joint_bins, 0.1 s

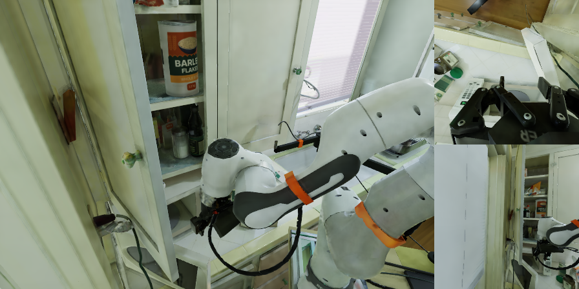R joints 0 -34 4 -161 -9 136 46, 376 1 341, 15 -14 -98, 59 80 -3, 61. Camera 234 466 940, 21 -83 -51, -97 -24 0

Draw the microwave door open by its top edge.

128 128 128 128 128 128 128 253
